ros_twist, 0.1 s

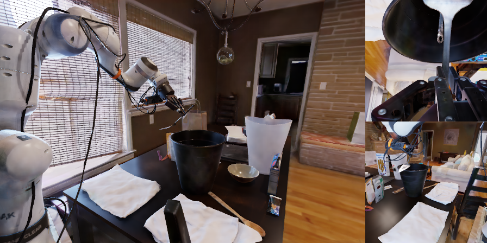R 635 9 388, 17 -68 -71, 97 24 0, 12. Camera 7 -598 541, 70 68 -22, 70 -72 1

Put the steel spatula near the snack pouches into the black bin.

twist: {linear: {x: 0.100, y: -0.257, z: 0.049}, angular: {x: -0.50, y: -0.13, z: -0.03}}
gripper: {position: 0.000}
